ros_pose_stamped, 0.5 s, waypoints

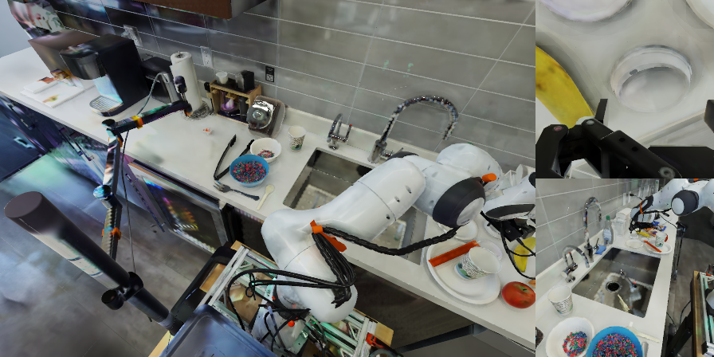R 644 -559 224, 31 -28 -91, 65 76 -1, 88. Camera -223 -43 1052, 55 34 -76, 52 -86 0
pose: {position: {x: 0.6440, y: -0.5593, z: 0.2243}, orientation: {x: 0.339, y: 0.916, z: -0.077, w: 0.200}}
gripper: {position: 0.0884}

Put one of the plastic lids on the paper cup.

pose: {position: {x: 0.6543, y: -0.5696, z: 0.1891}, orientation: {x: 0.340, y: 0.915, z: -0.076, w: 0.204}}
gripper: {position: 0.0885}
